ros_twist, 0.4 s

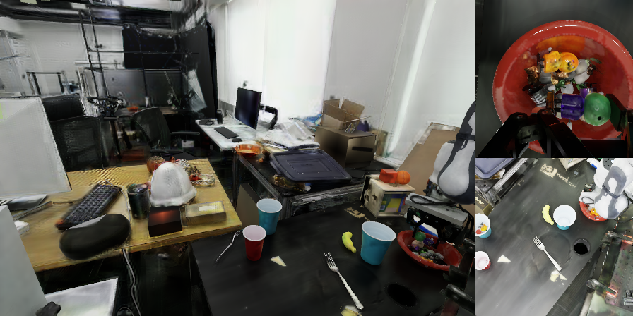R 296 -284 75, 0 0 -100, 99 -12 0, 59. Camera 244 593 605, 70 -61 -36, -66 -75 0

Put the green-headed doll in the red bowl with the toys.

twist: {linear: {x: -0.002, y: 0.001, z: -0.024}, angular: {x: 0.00, y: 0.00, z: 0.00}}
gripper: {position: 0.019}
